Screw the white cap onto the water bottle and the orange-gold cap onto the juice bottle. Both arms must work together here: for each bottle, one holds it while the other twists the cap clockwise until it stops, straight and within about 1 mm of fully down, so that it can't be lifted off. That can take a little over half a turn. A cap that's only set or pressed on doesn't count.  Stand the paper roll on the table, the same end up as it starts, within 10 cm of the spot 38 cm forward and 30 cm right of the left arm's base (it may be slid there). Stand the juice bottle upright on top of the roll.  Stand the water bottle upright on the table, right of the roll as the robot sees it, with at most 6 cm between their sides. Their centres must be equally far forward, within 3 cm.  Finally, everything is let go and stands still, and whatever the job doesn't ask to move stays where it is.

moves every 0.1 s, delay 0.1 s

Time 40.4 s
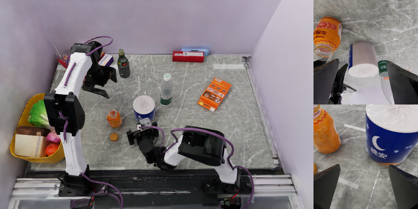C558 R486728359465515593594499535086 L452702391507599511534488593086

R532503526499514498500 L470497476496505503500
R522503525499510497500 L472497472497506504493
R512503525499506497500 L475500467497507504493
R506503529499504497500 L474504459496508505495
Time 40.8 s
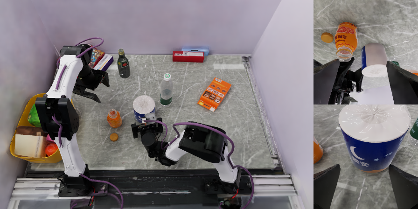C558 R491728366474514596597500526086 L443701383505600507537492592082

R506505524499503496500 L477502472498506504500
R507509522498502494500 L481504473499505504488
R507509520498501494500 L486509472499506504488
R506509523498500494500 L487515465497506504491
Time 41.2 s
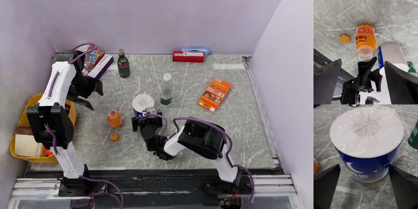C558 R491727373477513596597503523086 L438701372504600504541495591073

R508509521498500494500 L487511473498505504500
R508509522498500494500 L488508481500504504493
R507508521498500493500 L489508486500504504493
R507508522498501493500 L491510486499503504495
